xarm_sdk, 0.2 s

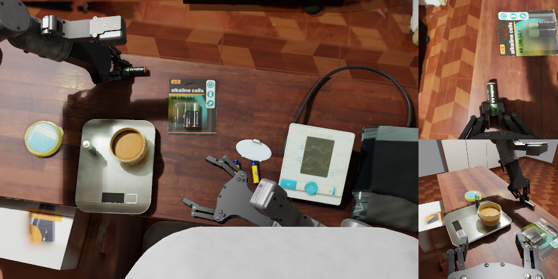R 239 61 110, 45 87 -19, 89 -46 0, 72. L 472 221 17, 4 -61 -79, -100 -6 0, 13. Camera 116 43 878, 25 1 -97, 3 -100 0
right.set_servo_cartesian([239.2, 61.1, 110.3, -179.8, -78.9, 62.2])
right.set_gripper_position(842)
left.set_servo_cartesian([472.1, 221.1, 16.8, -179.8, -37.9, -86.4])
left.set_gripper_position(155)

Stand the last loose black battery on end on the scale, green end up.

right.set_servo_cartesian([239.2, 61.1, 110.2, -179.9, -78.9, 62.3])
right.set_gripper_position(850)
left.set_servo_cartesian([471.8, 221.2, 25.4, -179.9, -37.8, -86.1])
left.set_gripper_position(0)
